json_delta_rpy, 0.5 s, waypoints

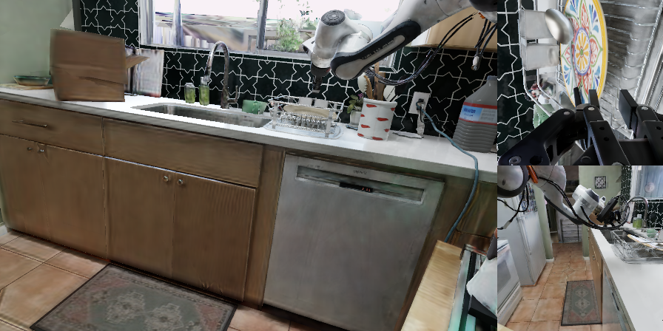R 709 -369 202, 39 -65 -65, -32 57 -76, 27. Camera 124 737 256, 60 -74 -32, -75 -65 10

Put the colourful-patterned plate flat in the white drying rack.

{"arm": {"position": {"x": 33.5, "y": -65.0, "z": -57.8}, "rotation": {"roll": 12.8, "pitch": 8.3, "yaw": 1.9}, "grip": 0.29}}
